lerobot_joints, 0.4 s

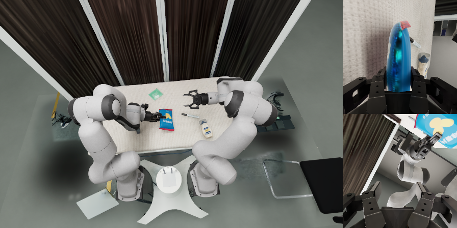R joints -52 27 33 -130 62 91 -45, 451 -152 225, -4 100 0, -87 -3 -50, 58. L joints 18 23 -26 -144 -87 130 27, 397 18 67, 3 -87 -50, 3 -50 87, 35. Camera -180 -47 1235, 47 0 -89, -5 -100 -2
{"right_j1.pos": -52.1, "right_j2.pos": 26.8, "right_j3.pos": 32.9, "right_j4.pos": -130.3, "right_j5.pos": 62.2, "right_j6.pos": 90.6, "right_j7.pos": -44.9, "right_grip.pos": 68, "left_j1.pos": 18.2, "left_j2.pos": 23.0, "left_j3.pos": -26.2, "left_j4.pos": -144.3, "left_j5.pos": -86.9, "left_j6.pos": 130.3, "left_j7.pos": 27.1, "left_grip.pos": 41}

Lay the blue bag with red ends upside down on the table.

{"right_j1.pos": -52.1, "right_j2.pos": 26.8, "right_j3.pos": 32.9, "right_j4.pos": -130.3, "right_j5.pos": 62.2, "right_j6.pos": 90.6, "right_j7.pos": -44.9, "right_grip.pos": 68, "left_j1.pos": 17.8, "left_j2.pos": 25.0, "left_j3.pos": -25.9, "left_j4.pos": -143.6, "left_j5.pos": -87.6, "left_j6.pos": 131.2, "left_j7.pos": 28.7, "left_grip.pos": 41}
